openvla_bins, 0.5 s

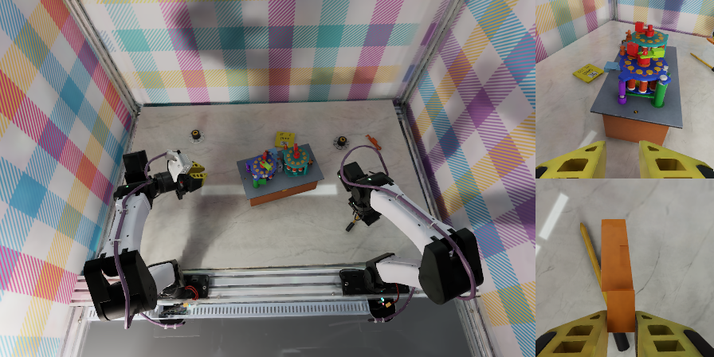R 318 106 937, 36 30 88, 51 73 -45, 15. L -194 -17 871, 83 -25 49, 49 75 -44, 20. Camera 959, -1 -49 -87

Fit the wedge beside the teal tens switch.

101 109 119 130 89 68 0 128 128 128 128 128 128 49
